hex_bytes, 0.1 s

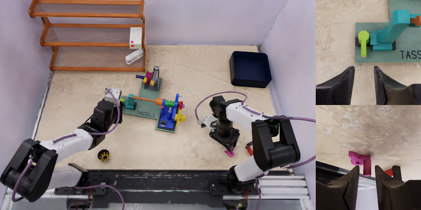R 324 938 313, 18 97 -17, 66 1 75, 24. L -168 893 467, 18 50 84, 98 -1 -21, 32. Camera 966, 1 88 48, 100 -1 0

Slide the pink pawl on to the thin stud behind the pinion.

7E77EC7D980E7F1815FFF800800800800800800A51
